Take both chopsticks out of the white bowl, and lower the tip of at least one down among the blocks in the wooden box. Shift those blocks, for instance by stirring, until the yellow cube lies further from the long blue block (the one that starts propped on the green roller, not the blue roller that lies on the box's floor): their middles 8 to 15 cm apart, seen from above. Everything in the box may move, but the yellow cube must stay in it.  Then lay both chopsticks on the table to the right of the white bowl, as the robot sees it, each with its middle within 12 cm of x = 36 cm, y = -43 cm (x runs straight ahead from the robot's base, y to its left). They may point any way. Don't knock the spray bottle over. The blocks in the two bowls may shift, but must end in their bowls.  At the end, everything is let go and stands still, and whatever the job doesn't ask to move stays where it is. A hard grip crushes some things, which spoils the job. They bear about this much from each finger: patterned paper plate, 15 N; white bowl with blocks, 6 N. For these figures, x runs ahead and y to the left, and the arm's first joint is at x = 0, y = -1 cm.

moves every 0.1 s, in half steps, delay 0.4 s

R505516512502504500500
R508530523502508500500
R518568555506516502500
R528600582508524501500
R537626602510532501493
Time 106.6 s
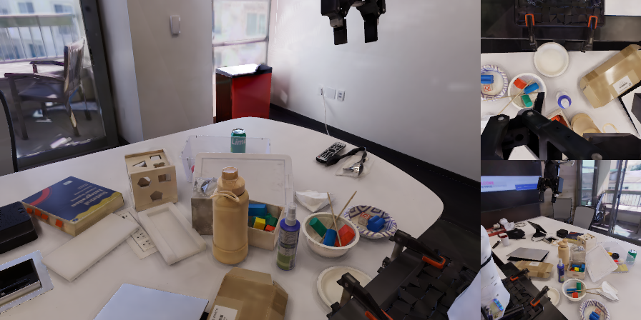C528 R550523392516596475423496436088e614453317

R540638607510536499493
R540642611512536499485
R538642612512536499490
R538640612512536499477
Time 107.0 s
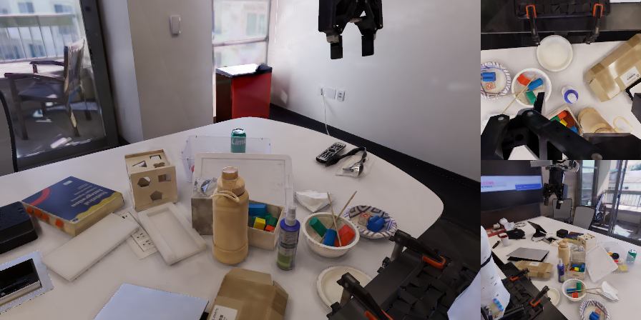C528 R552535401512597477418497442086e612452320

R538640612512536499484
R540640613512536497470
R538640614512536497480
R539640616512536499470
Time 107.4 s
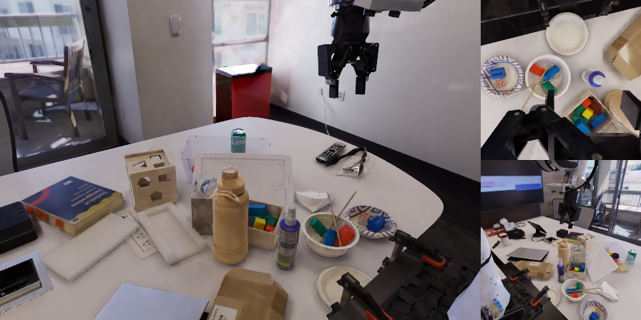C528 R558556417507598480410498457067e606452330

R535640616510538499478
R533640620510538501483
R531640624510538501492
R529642628510538501495
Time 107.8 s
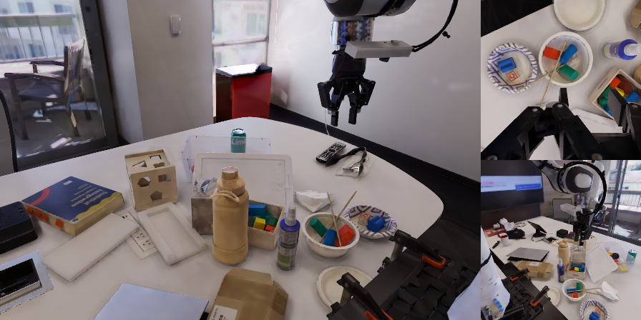C528 R565577433505599486404501473036e599454345

R530642630510538501500
R524636611508532501500
R519630593508526501500
R507602564504518500500
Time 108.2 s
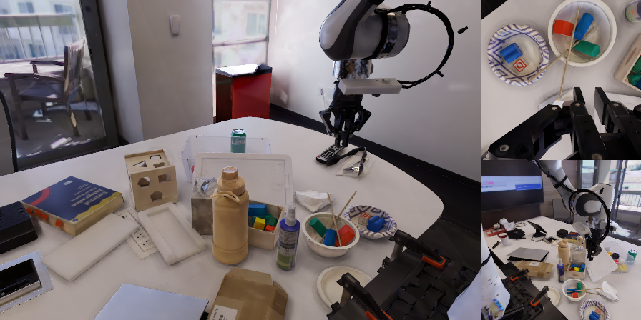C528 R570598448502600490400501490018e591460362

R497576540504510502500
R490542527502506502500
R487516521502506504500
R491502519502504504500
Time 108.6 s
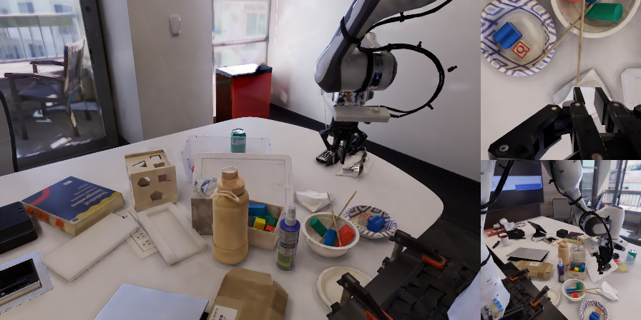C528 R575615459501600493400501502018e586470377

R493496517502504504500
R495496514
R495498512
R495498510
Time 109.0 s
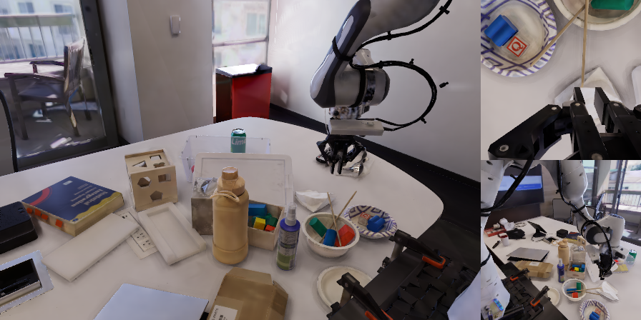C528 R575623462501600494400502504018e584475382

R496500506
R498502502
hold
hold
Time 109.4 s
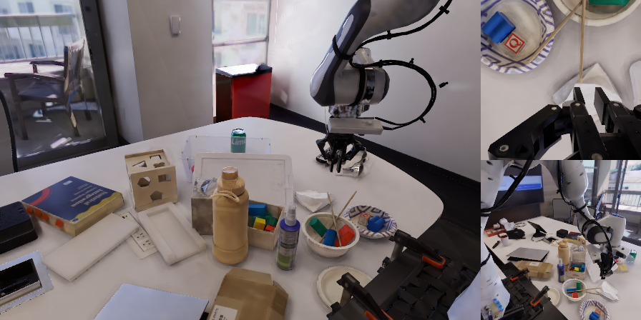C528 R574622463500600494400500505018e584475383

hold
hold
hold
hold
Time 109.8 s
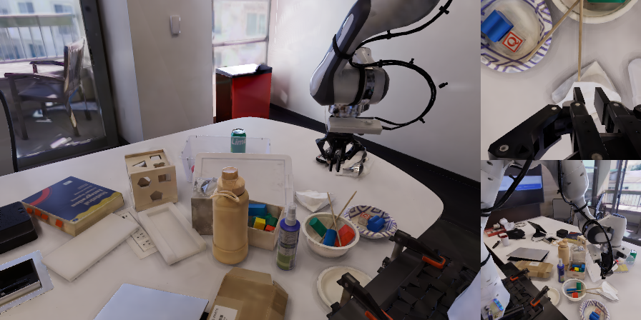C528 R574622463500600494400500506018e584476383

R500514500
R498530500
R496566502
R494596502
R496606502
R498604504
R500582506
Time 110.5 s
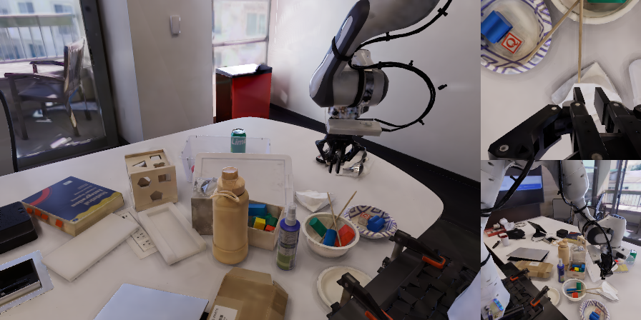C528 R574624463499600494400500506018e584477384

R501562508
R501542508
R501530508
R501516508
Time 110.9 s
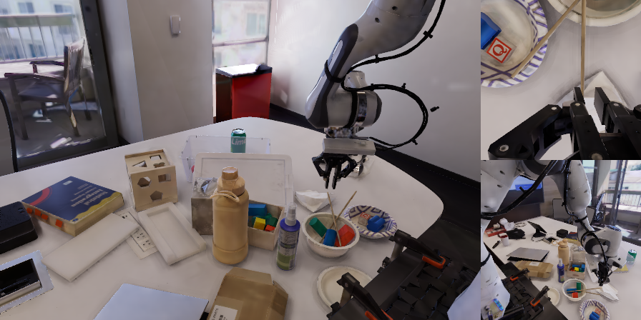C528 R573639462500600494400500507018e582485390

R500508506
R500502506
hold
hold
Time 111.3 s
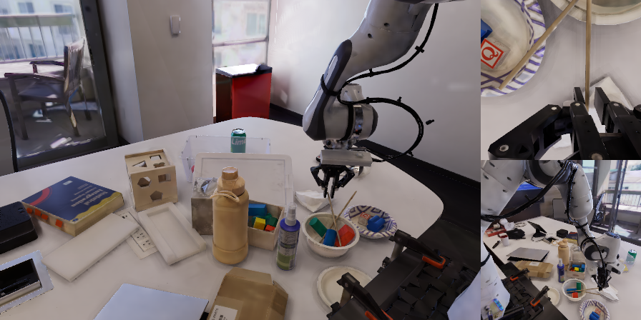C528 R573646462500600494400501508018e581490394

hold
hold
hold
R502500500502500500482
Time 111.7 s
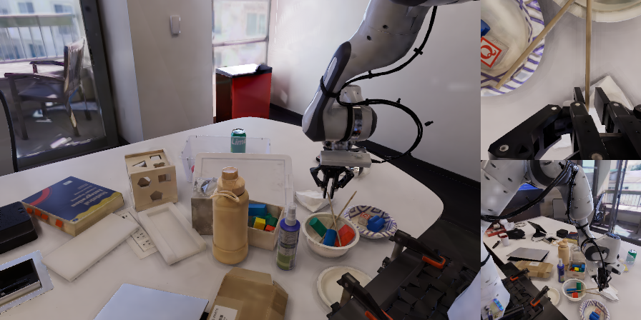C528 R573646463500600494400500508018e581491395

R500500498500500500482
R500484498500502500486
R500466496
R514426501
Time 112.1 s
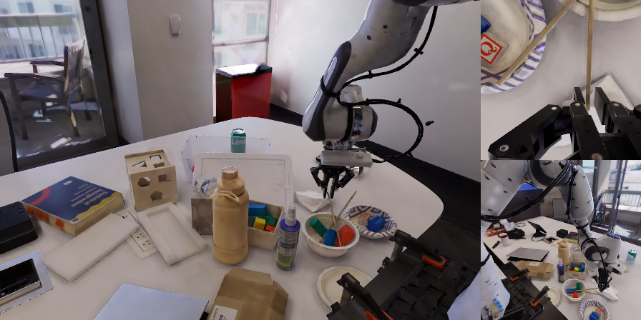C528 R573646463500600494400500506016e581491395

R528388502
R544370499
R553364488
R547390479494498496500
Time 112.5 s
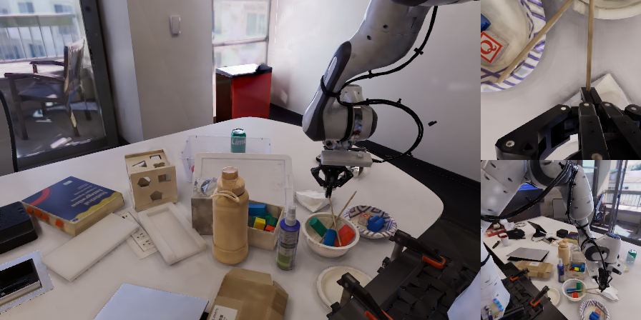C528 R573646464499600495400500506004e581490394

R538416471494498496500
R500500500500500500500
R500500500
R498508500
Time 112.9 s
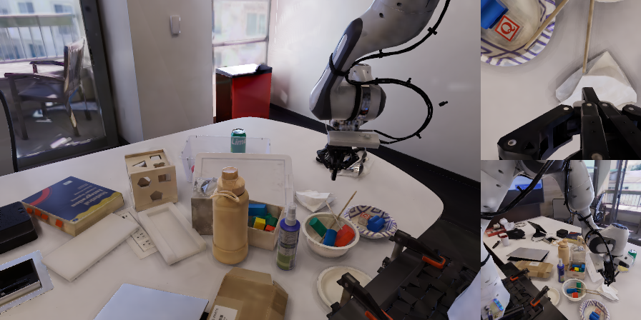C528 R578629469498600497400498507000e584482389

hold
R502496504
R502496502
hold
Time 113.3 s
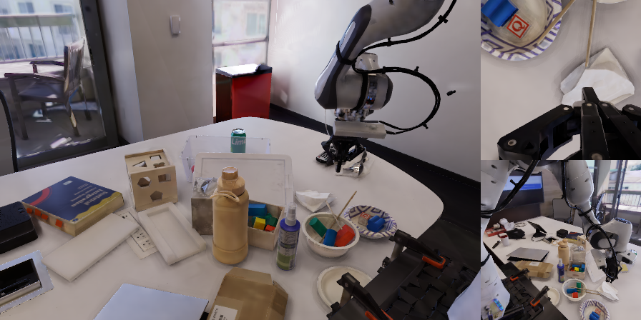C528 R579627469498600497400498507000e586479387

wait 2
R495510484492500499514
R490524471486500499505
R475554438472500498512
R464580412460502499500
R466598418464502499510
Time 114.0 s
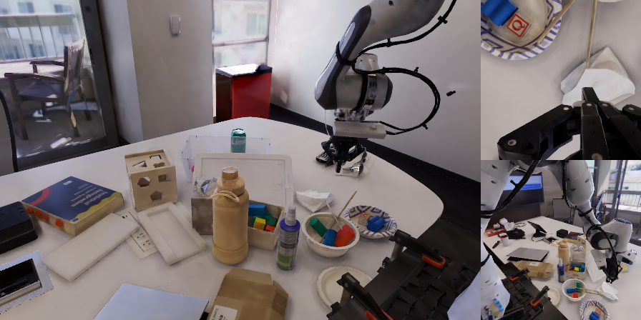C528 R579626469498600498400498507002e586480387

R473606436472504498500
R485592459484506497500
R492576475490506499500
R495554488494506498500
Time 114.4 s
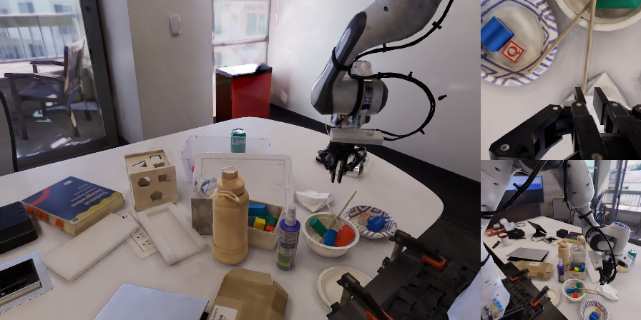C528 R575635458498599483400499505016e584484390

R496540496
R496524502
R496514504
R496508504
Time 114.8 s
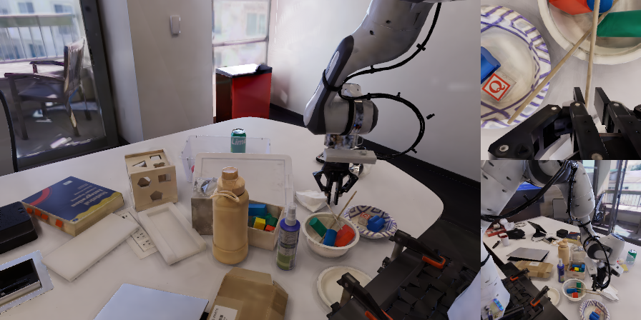C528 R573647452499597476400500505018e582491395

R496504502
R498504502
hold
hold
